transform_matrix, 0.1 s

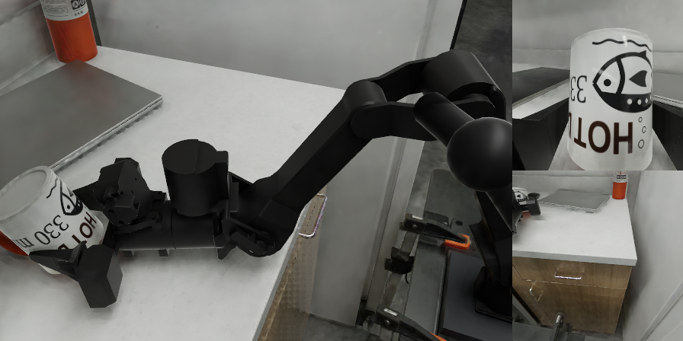R 533 215 231, 93 37 -3, 38 -93 0, 80. Camera 172 477 644, 28 -70 -65, -93 -37 0
matrix: 0.031 0.375 0.926 0.533 0.017 -0.927 0.375 0.215 0.999 0.004 -0.035 0.231; gripper: 0.080

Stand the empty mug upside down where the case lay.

matrix: 0.043 0.375 0.926 0.526 0.028 -0.927 0.374 0.212 0.999 0.010 -0.050 0.223; gripper: 0.078
